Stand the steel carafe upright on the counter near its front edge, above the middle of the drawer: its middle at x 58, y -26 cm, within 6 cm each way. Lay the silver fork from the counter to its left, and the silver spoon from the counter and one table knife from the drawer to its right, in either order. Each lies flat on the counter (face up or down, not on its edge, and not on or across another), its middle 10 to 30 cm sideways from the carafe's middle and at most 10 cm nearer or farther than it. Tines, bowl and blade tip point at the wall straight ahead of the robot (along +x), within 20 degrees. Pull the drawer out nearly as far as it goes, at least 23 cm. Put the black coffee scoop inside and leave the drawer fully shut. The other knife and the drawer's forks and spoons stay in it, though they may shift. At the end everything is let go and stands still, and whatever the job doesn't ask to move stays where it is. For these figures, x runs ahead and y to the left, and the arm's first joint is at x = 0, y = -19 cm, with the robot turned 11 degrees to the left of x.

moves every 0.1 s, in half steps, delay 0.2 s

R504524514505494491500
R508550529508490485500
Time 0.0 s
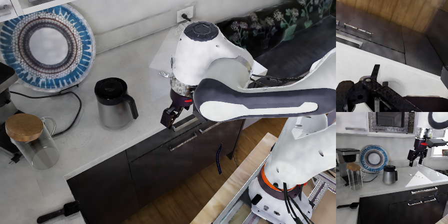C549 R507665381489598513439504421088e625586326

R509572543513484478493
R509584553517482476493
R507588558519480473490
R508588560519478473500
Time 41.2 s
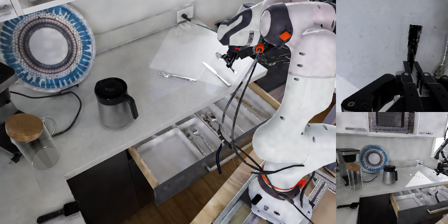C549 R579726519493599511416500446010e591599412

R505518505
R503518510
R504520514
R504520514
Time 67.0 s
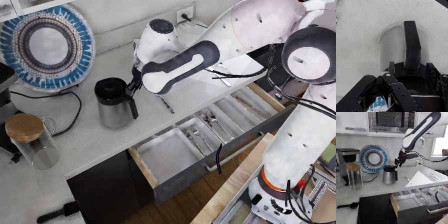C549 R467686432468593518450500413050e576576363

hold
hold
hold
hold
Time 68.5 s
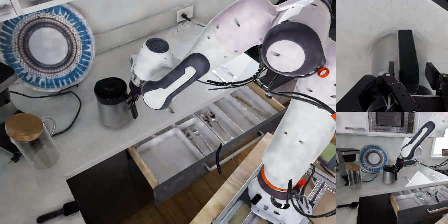C549 R463702430467593518451499413050e568580371

R474522519
R474518519
R474514519
R472512522
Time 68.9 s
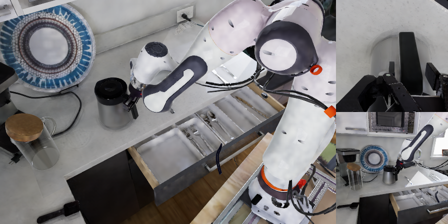C549 R462705431467593518451499413050e566581373

R471510522
R476510521
R482510518
R486510516
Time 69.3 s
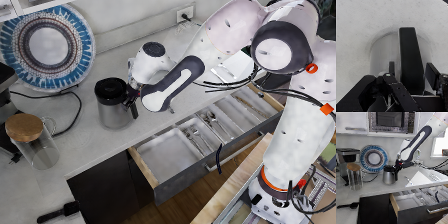C549 R460705432467593518451499413050e564582375

R490510513
R489510511
R491510509
R495508507
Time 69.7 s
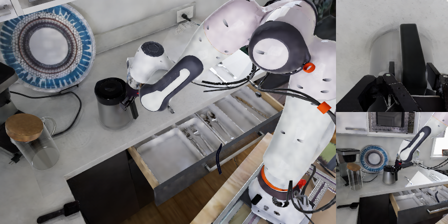C549 R459706433467592518451499413050e563583376

R499504504
hold
hold
R502496500
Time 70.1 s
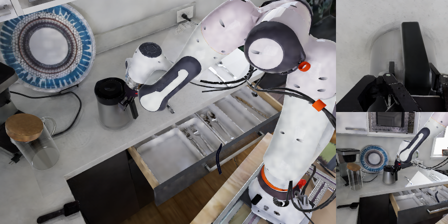C549 R457707434467593518450500413050e562584377

R502496500
hold
hold
hold
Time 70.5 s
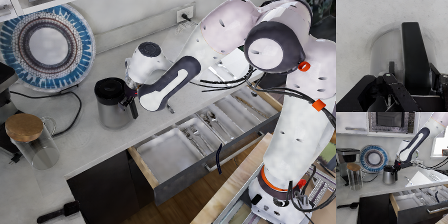C549 R457707434468593518450500413050e562584377

hold
hold
hold
hold
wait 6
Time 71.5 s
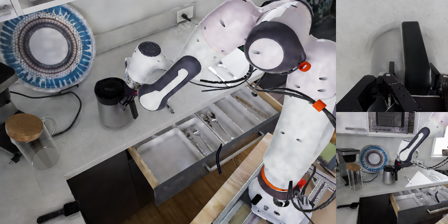C549 R457707434468593518450500413050e562584377

R504502498
R504502498500502500460
R504502498500502500460
R504502498500502500460
R504502499500500500463
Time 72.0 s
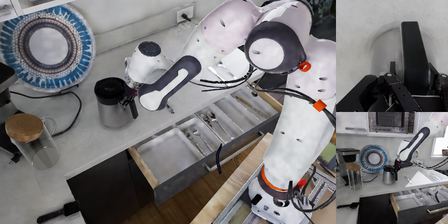C549 R457706434468593518450500413042e562584377

R502502498500500500473
R502502498500500500472
R502502498500500500472
hold
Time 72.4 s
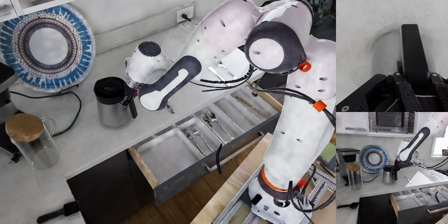C549 R458706434468593519450500414028e563584377

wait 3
R502478498
R502452498
R502428500
R502402502
R514396514
R528394529503498508490
R550412542503496508490
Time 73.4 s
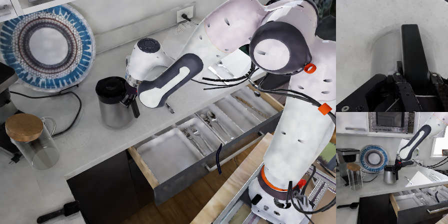C549 R460703434471594517449500414028e565582374

R565430548505496507490
R573444551505496507490
R573452551505496507490
R571452552505496507490
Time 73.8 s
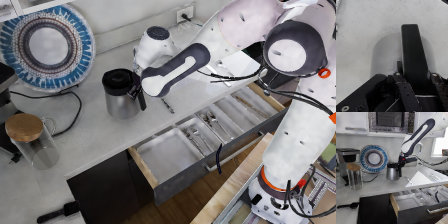C549 R469697438472594517448500414028e571579370

R569448552507496509490
R567446554507496509490
R567446554507496509490
R567446554507496509490
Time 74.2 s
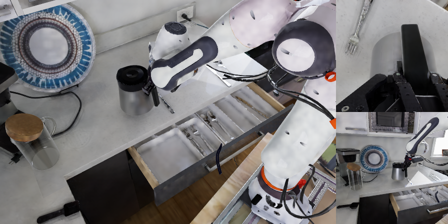C549 R482697444472595516448499414028e575577367

R567448554507496509490
R568448556507496509490
R568450556507498509490
R568450558507498509490
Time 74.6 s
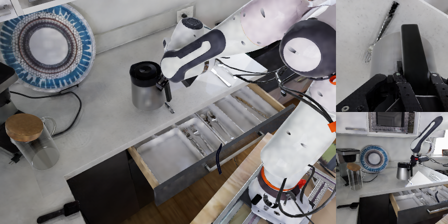C549 R495697450472595516449499414028e580576365

R568450558507496509490
R568452558507496509490
R566452558507496509490
R566454560509496509490
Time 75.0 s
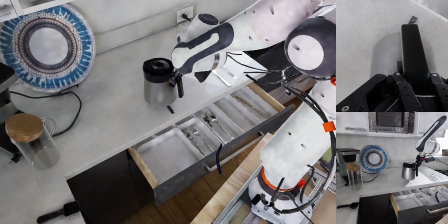C549 R508697456472595516448499414028e583575364

R566454560509496509490
R566456560509496509490
R566456562507498509490
R566456562507498509490
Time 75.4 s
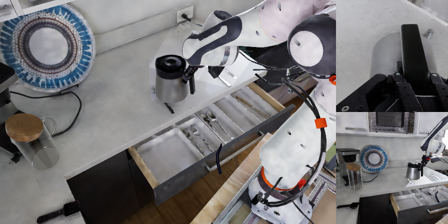C549 R521697463472595516448499414028e585575364

R567456564509496509490
R563466565509496509490
R554474564509496509490
R533476554509496507490
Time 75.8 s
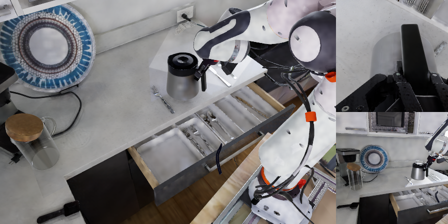C549 R534698468472595515448498415028e587575365

R512492547509496507490
R495500541509496507490
R487506540509498507490
R487504544511498507490
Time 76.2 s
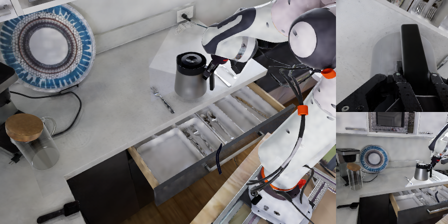C549 R542701471471595515448498414028e588575367

R488494546513498506490
R486488546513498506490
R483490542511498505490
R483494540511500505490
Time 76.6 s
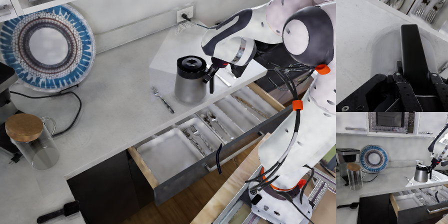C549 R543705471470594514449497414028e586576370

R485498540511500505490
R485502538508500503490
R486504536508498503490
R486504534508498503490
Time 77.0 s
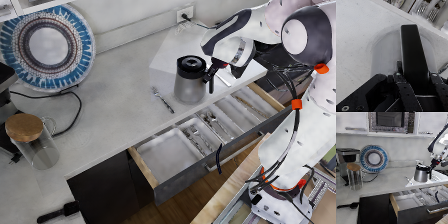C549 R542706471469594516449498414028e586576371

R486504534506498503490
R486502532506498501490
R486502532
R486502532
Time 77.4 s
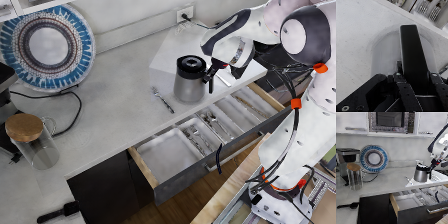C549 R542706472469594516449498414028e585576371

R488502532
R488500530
R491500523
R494500517
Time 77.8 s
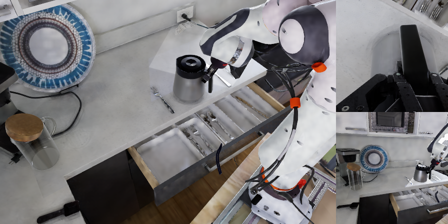C549 R542706473469593517449499414028e585577372

R498500512
R499500508
hold
hold
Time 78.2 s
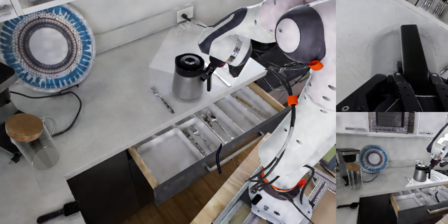C549 R540706476468593518450500414028e584577374

hold
R504500498
R504500498
R504500498
R504500498
R504500498
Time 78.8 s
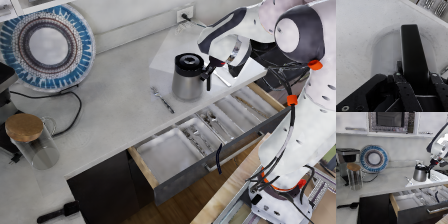C549 R540706476468593518450500414028e583577374

R504500498
R504500498
R504500498
R504500498
R504500498
R504500498
R504500498
R504500498500500500522
R502500498500500500522
R502500498500500500522
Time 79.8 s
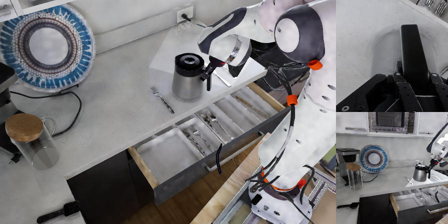C549 R540706476468593519450500414028e583577374

R499500494498500500514
R495500495498500500505
R493498495
R493498495
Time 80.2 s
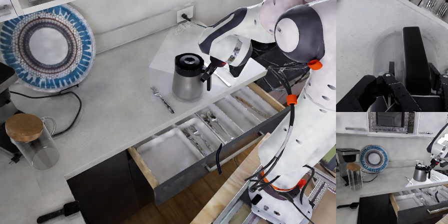C549 R541707476469593519449501414050e584577374

R493498495
R496498497
R496498497
R498498496
R498498496
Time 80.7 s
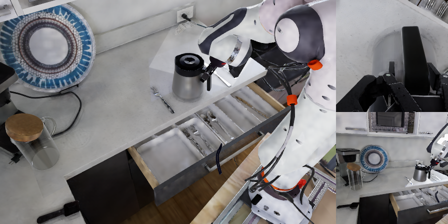C549 R541707476469593519449501414050e584577374

R524494483
R550492467
R575488454
R572484432
R562482414498496496500
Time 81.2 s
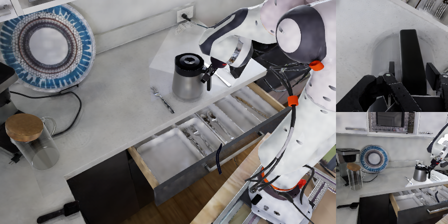C549 R543707474469593519448500414050e585577372

R539482423499494496500
R500484423497496494500
R469488427497498494500
R449492428495500493500
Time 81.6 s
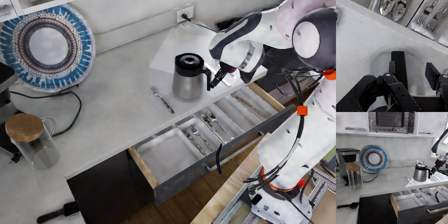C549 R551706465470594518449500414050e590575364

R438496427495498491500
R437498429497498490500
R437498431497498490500
R437500433497496492500
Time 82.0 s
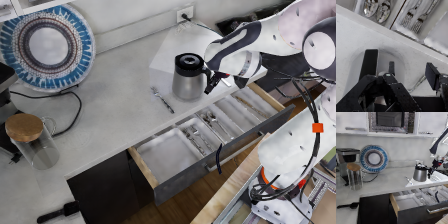C549 R542705454473595515450499414050e591574357

R437500433499494492500
R437500435499492494500
R435502436499490494500
R433504436499490494500
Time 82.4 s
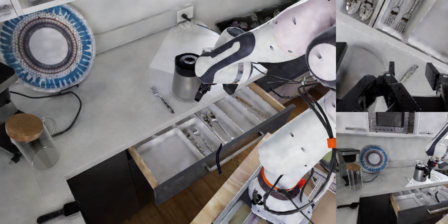C549 R532706444477596512452499412050e590574353

R434504438499488494500
R432506438499488494500
R432506438499488496500
R430508440498488496500
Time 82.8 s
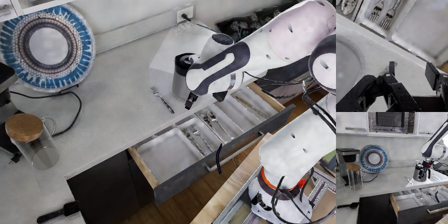C549 R521706434478597510457500410050e589574351

R430510440497486494500
R426512443499486494500
R422512443497486494500
R416512444497486494500
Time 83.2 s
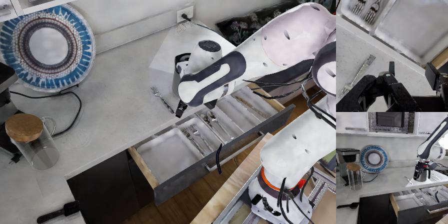C549 R512707423480598508463500407050e588574350

R414512444498486496500
R415514446497486494500
R412514445495486495500
R412514445495486495500
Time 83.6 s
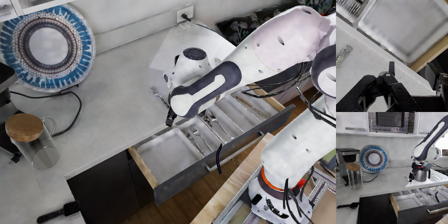C549 R502708413482598507470501405050e585575351

R410514443495486495500
R410514443495486495500
R410514441495486495500
R410516441495486495500
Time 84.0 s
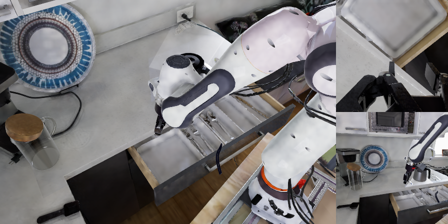C549 R491710404483598506477502403050e581575353

R410516439495486495500
R410516439495486495500
R410516439493488495500
R410516439493488495500
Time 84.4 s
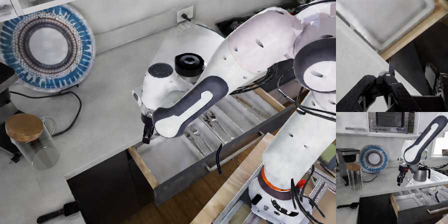C549 R480711395485599505484502401050e575576357

R408516439495488495500
R408516439495486493500
R407518437495486493500
R407518437495486493500
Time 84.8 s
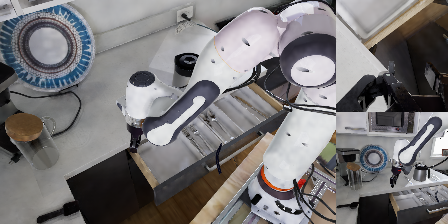C549 R469712385487599503491502400050e569578362

R408518439495488495500
R408520439495488495500
R408520439497488492500
R408520439497486492500
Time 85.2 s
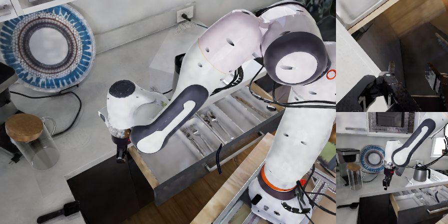C549 R458713375489599502498501400050e562581366

R406520441497486492500
R406522441497488492500
R406524445499488492500
R406526445499488492500
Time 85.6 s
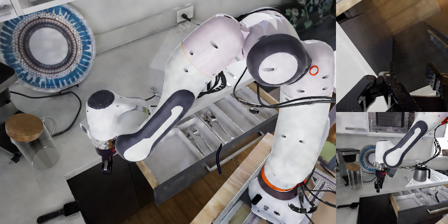C549 R447714365491600500506501400050e553586368

R406526445499488492500
R406526445499488494500
R406526445501488494500
R406528445501488494500
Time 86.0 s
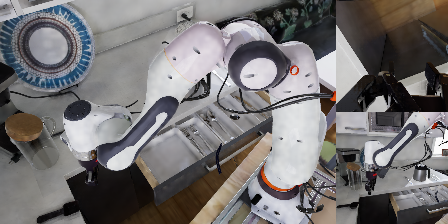C549 R436715355493600499513500401050e544592369

R406528445501488492500
R404530446501488492500
R405532448501488492500
R407532451501488494500
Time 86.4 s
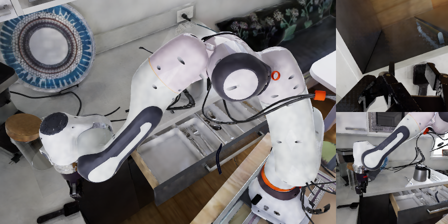C549 R426716345495600499519500402050e535600368

R425530467501490494500
R434530474501490496500
R443528481501490496500
R448526484501490496500
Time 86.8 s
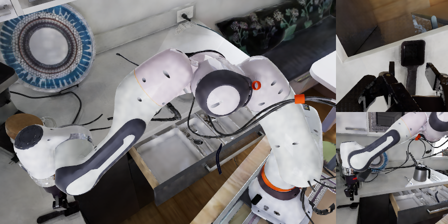C549 R416717337498600499524500403050e527609364

R454524488501490496500
R458524489501492496500
R465524494501492496500
R467524496503492496500
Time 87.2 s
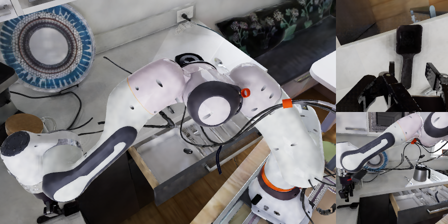C549 R410718333498600499527499404050e522615362

R471524498504492498500
R471524498504494498500
R473524497502494498500
R480522503502494498500
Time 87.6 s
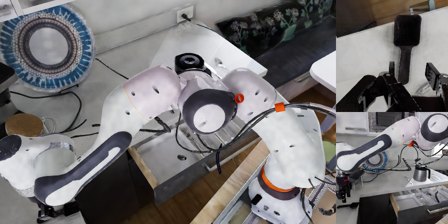C549 R407719330499600499529499404050e520619360

R485522506502496498500
R489520509
R491520511503496496500
R493520511503496496500
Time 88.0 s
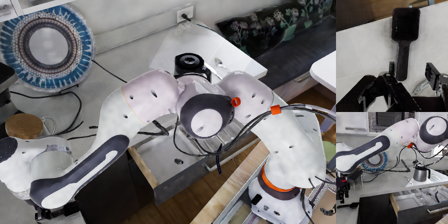C549 R405719329499600499529499404050e519621359

R493520509504496498500
R493520507
R495514505
R496506502
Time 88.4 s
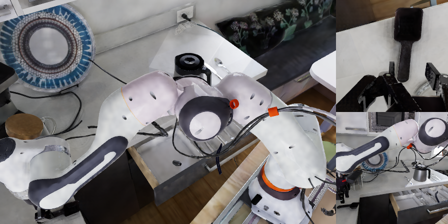C549 R405720330500600500530500405050e518623358

hold
R500496502
R502496502
R502498502
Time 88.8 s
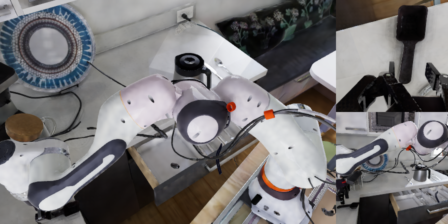C549 R404722330500600500531500405050e517625357

R504498499
R504498499
R504498499
R504498499
R504498499
R504498499
R504498499
R504498499
R504498501
R504498501
R504498501
R504498501
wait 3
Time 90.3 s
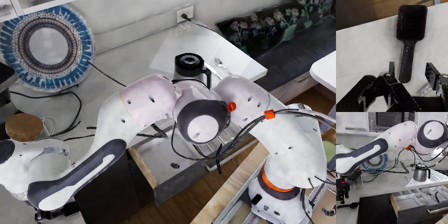C549 R404722330500600501531500405050e517625357

hold
hold
hold
hold
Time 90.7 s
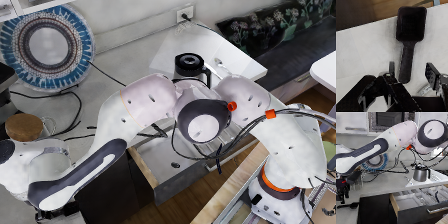C549 R404721330500600501531501405050e517624357

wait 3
R501520496
R503534496
R503538496
R496542497
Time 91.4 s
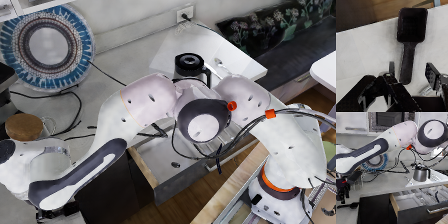C549 R405722331501600501531500405050e517624358

R491542495
R487540496
R485538494
R483536494
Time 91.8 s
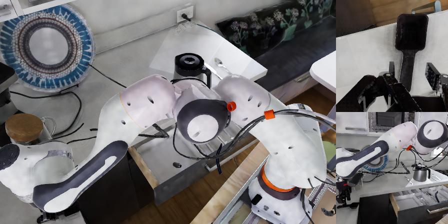C549 R407726331502600501532500405050e517625358

R483528494
R481528494
R481528494
R481530494
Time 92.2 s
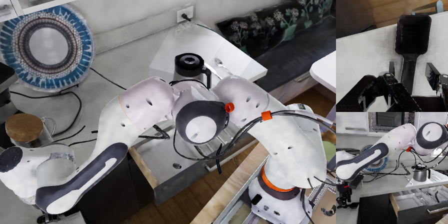C549 R407730331502600501531500405050e517626358

R481526494
R481522494
R481516494
R481514492
